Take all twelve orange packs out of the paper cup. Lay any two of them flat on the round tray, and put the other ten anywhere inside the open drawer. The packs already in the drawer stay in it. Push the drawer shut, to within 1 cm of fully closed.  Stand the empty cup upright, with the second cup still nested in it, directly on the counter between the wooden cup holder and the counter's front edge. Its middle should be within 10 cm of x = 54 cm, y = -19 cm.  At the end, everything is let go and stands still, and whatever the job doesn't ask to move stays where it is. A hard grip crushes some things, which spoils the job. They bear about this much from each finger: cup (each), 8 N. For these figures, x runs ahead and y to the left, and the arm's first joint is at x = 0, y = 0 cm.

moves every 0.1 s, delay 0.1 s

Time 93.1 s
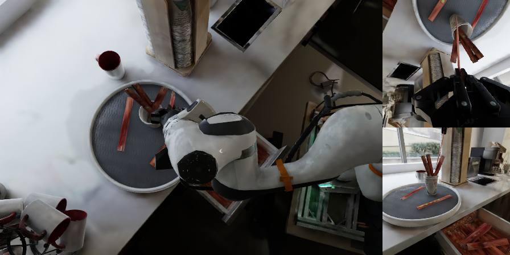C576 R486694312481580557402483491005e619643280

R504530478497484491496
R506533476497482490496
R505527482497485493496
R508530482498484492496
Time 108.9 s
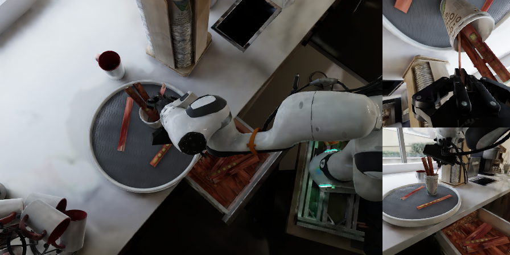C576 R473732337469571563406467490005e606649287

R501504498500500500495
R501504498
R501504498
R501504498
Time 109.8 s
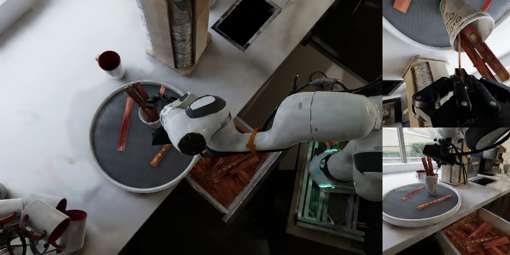C576 R473731338468571563406467490005e607648287

R528414512
R526428509
R527428508
R524428505499500497495
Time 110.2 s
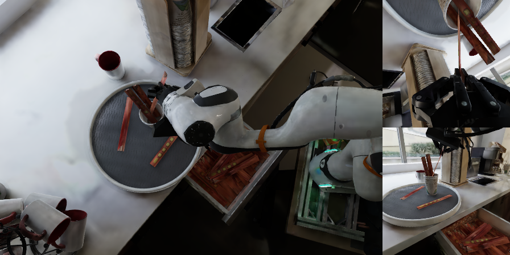C576 R476714340467570563407465490005e614645286

R520420505499500497495
R517414503499500497495
R514412501499500497495
R512424498499500497495
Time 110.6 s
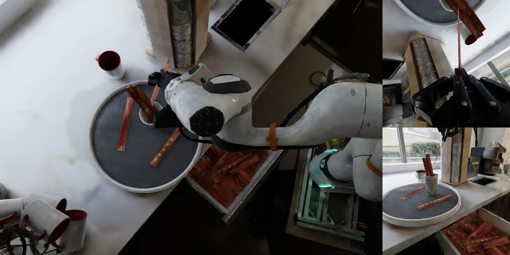C576 R479691343467570563407465490005e619643285

R511437496499500497495
R510459496499500496495
R510475496498499496495
R509486497498499496495
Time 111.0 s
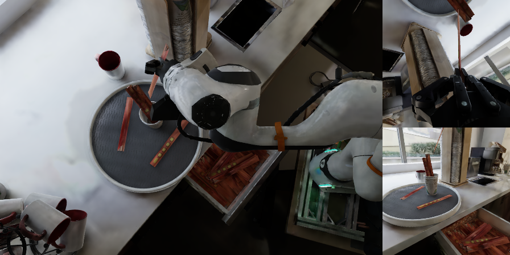C576 R480678342467569564407465490005e620643285

R509490497498499496495
R509490498498500497495
R509489498498500497495
R507489498
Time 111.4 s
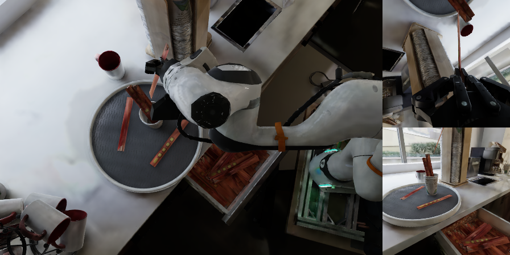C576 R480678342468570563407466490005e620643285

R506492498
R504496499
R504499500
R503500501
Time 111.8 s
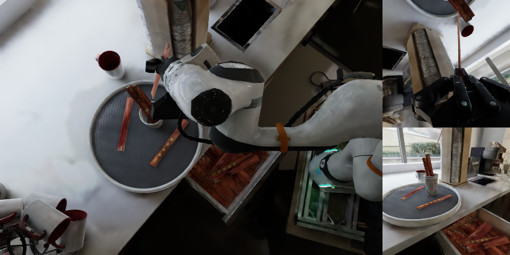C576 R481675341469572562406467490005e620643285

R503500501
R502501500
R502501499
R501501499
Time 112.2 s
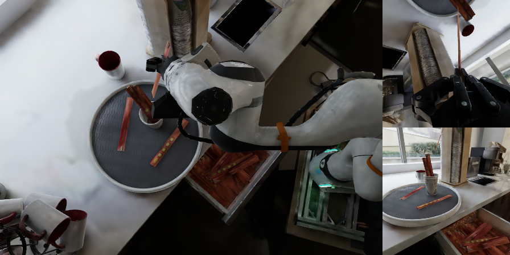C576 R481675342469572562406467491005e621643285

R502502499
R502502500
R501502500
hold
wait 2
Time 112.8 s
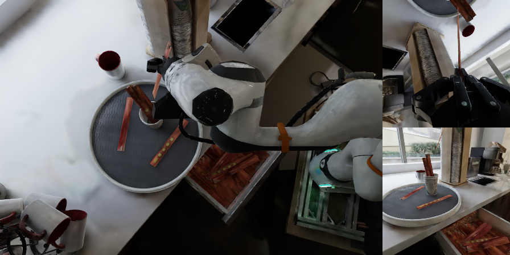C576 R482675342469572562406468491005e621643285

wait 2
R503506493501496497495
R506513485501492494495
R511521476501488490496
R514526469501485488496
R513523472501486490496
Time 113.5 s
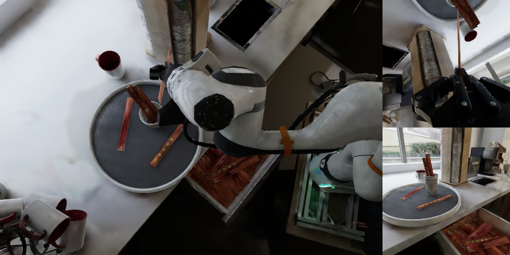C576 R484680338470574561405474484005e623642284

R515524471501485489496
R516525470501484488496
R513522474500485490496
R513524472500485489496
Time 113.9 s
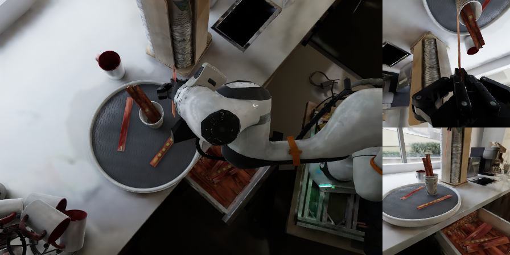C576 R489688328472577557406488469005e628641283

R514526471501483488496
R511522475501485490496
R512525474501485489496
R513527473500484488496
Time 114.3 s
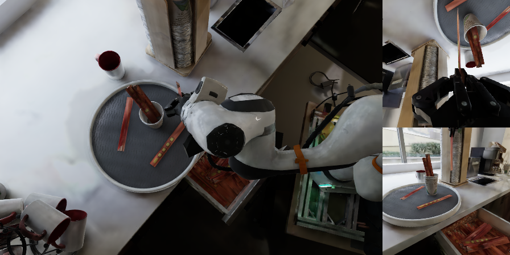C576 R493696320474580553410500456005e631640282

R511523477500486490496
R512525477500485489496
R513527476501483488496
R511523479500486490496
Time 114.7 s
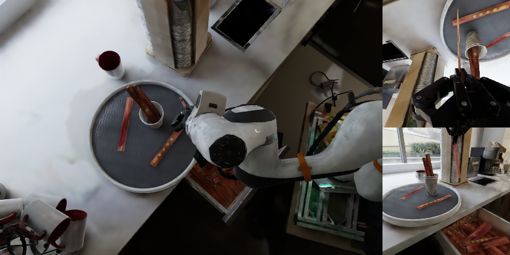C576 R498704314477583550418511444005e633640281

R512526478500485489496
R513528477500483488496
R510523481500486490496
R511526480500485489496
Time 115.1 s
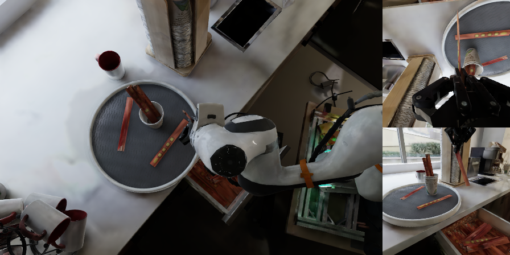C576 R501712308480586547427520434005e634640280

R512529478500484488496
R510524482500486490496
R510527481500485490496
R511530481500484488496
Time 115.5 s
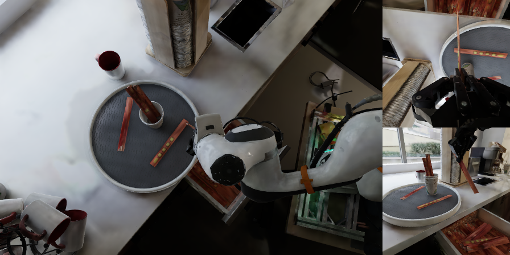C576 R506721303485588545440528425005e634640280

R508525483500486490496
R508529483500485489496
R508533482499484488496
R505529485499486490496
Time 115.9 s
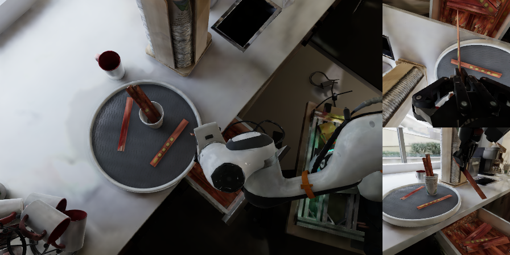C576 R511729298489589544455535418005e634640280

R504532484499485489496
R505535484499484488496
R503530486499486490496
R503534485499486489496
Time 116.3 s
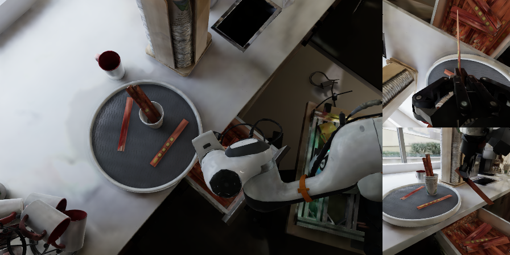C576 R516740293495591542474540412005e631640279

R504537485499484488496
R502531487499486490496
R503535487499486489496
R505538487499484488496
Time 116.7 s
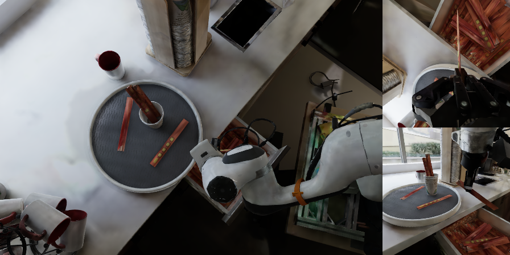C576 R519749291500591542489541410005e628641279

R503533488499486490496
R503536488499486489496
R504538489499485488496
R502533491499486490496
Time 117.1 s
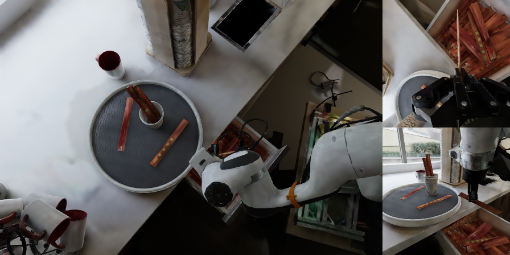C576 R523759288506591542507541409005e623642278

R502537491499485490496
R503540491500484489496
R502535493500486490496
R501539494501487491496
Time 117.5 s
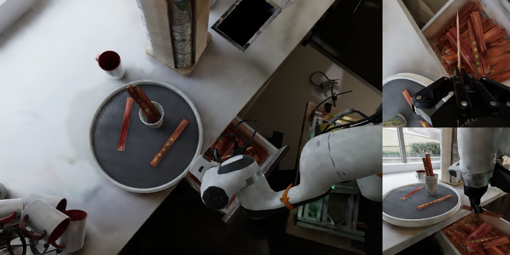C576 R528771285513590541526537411005e616644278

R499542496501486491496
R498542497501487492496
R495543498501490495496
R492540499501492497496
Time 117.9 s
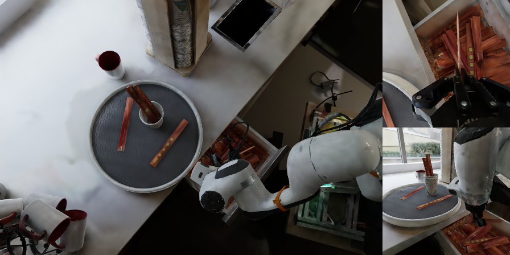C576 R531783284518589542538533414005e609647277

R490536500501494499496
R488530501502496500496
R487522502502497501496
R486518503502498502496
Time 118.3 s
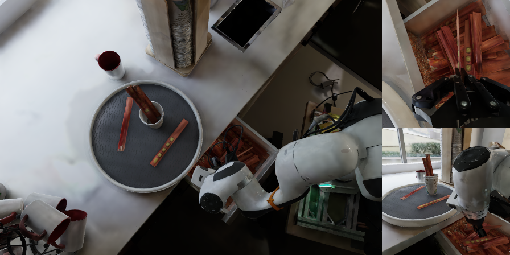C576 R533792283519589542543531415005e603650277

R484516503502499503496
R484514503502499504496
R485514503503499504496
R485514503503500503496
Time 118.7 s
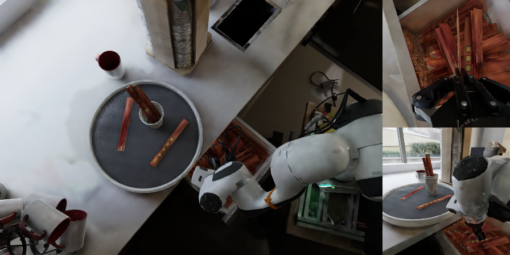C576 R532795283519589542544531415005e600652277

R486514503503500503496
R485514502502500503496
R485511503502499503496
R485508503502499503496
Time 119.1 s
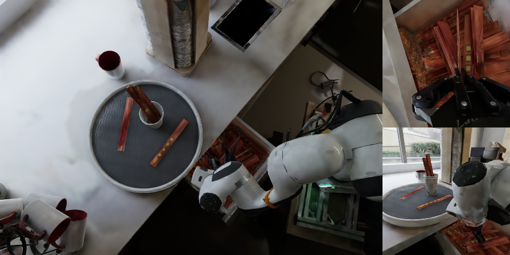C576 R532798283519589542543531415005e599653277

R485505503503499503496
R485503502503499503496
R485503502503499503496
R486503502503499503496
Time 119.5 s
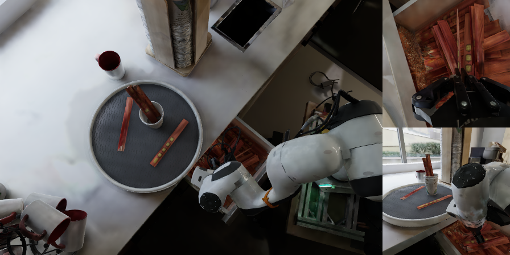C576 R532799284518589542544531416005e598653277

R488504501502500503496
R492504500
R496502500
hold
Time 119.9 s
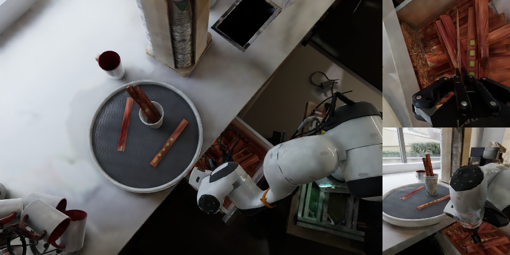C576 R529800284516588544543534416005e596654277

hold
hold
hold
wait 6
R501499500500500500524
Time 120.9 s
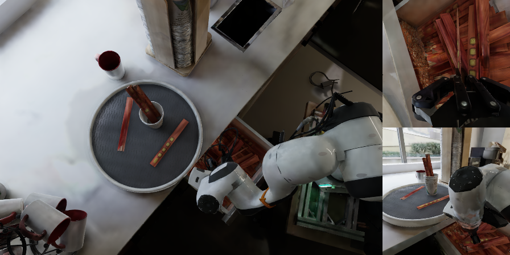C576 R528800284516588544543534416005e596655276

R501499500500500500524
R501499500500500500522
R501499500500500500513
hold
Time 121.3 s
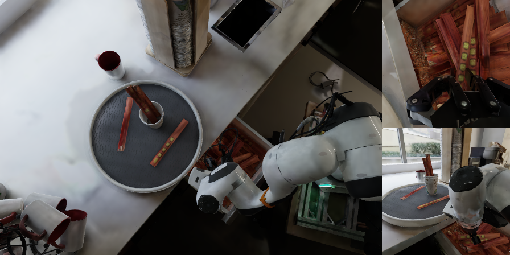C576 R528800284516588544543534416027e596655276

hold
R502500500
R502500500
hold
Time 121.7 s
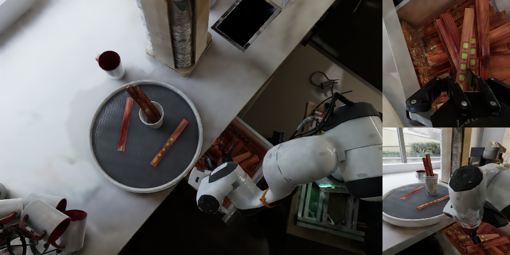C576 R528800284516588544543534416028e596655276

hold
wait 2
R500485499
R500471498
R500449496
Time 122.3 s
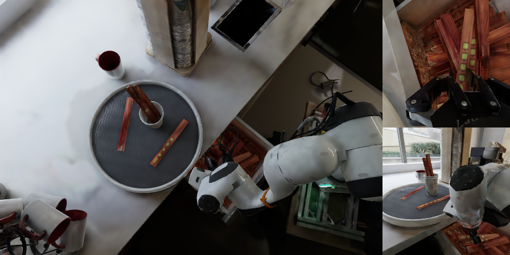C576 R528798284515588544542535416028e599653277

R502431494
R497422496500503501500
R491419500500506503500
R480431507501511508506
